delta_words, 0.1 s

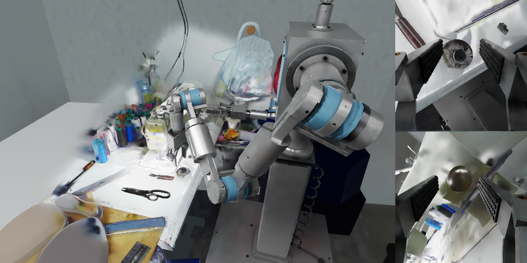R 49 630 1283, -96 1 28, 16 84 52, 55. L -82 678 890, -3 93 37, 67 -26 69, 49. Camera 754, 0 52 86, 100 1 0

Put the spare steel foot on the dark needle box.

R right 1 down 2 tipaway 0 close 1 L down 2 away 4 cw 1 tipleft 1 close 1
